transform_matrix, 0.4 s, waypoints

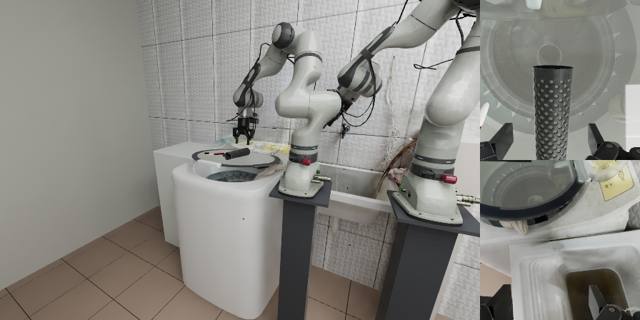R 323 164 315, 16 50 -85, 95 -30 0, 80. L 317 652 173, -14 1 -99, -13 -99 1, 80. Camera -951 78 513, 86 40 -31, 42 -91 -1
right matrix: 0.254 0.954 0.161 0.323 0.810 -0.300 0.504 0.164 0.529 0.003 -0.849 0.315; gripper: 0.080
left matrix: 0.982 -0.130 -0.137 0.317 -0.130 -0.991 0.012 0.652 -0.137 0.006 -0.991 0.173; gripper: 0.080

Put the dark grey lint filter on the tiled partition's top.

right matrix: 0.253 0.954 0.160 0.323 0.810 -0.300 0.504 0.164 0.529 0.002 -0.849 0.315
left matrix: 0.978 -0.155 -0.139 0.306 -0.154 -0.988 0.013 0.655 -0.139 0.009 -0.990 0.115
